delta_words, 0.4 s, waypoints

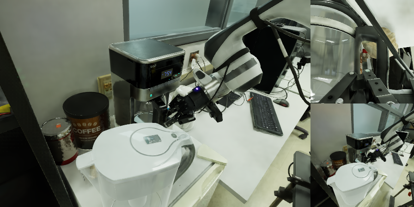R 66 386 479, -77 61 -18, 23 0 -97, 38. Camera 660, 4 56 83, 100 -7 0

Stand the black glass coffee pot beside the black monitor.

R left 11 down 10 near 4 tipaway 0 close 1
